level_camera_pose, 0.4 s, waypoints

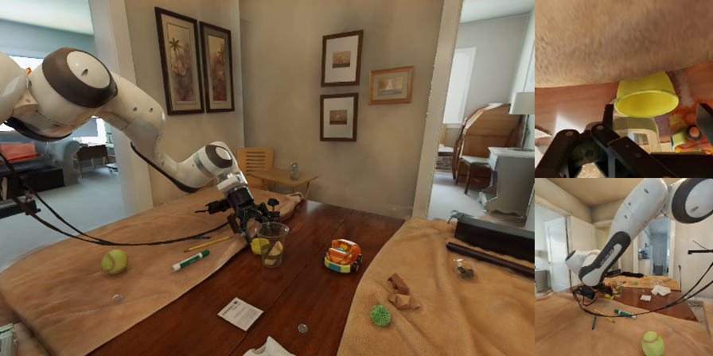R -26 398 739, 45 75 -48, 74 -2 67, 76. Camera 445, 0 27 96, 100 1 0
R493600435545575452574498567076

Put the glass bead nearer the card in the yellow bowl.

R485573438535585461575500567076
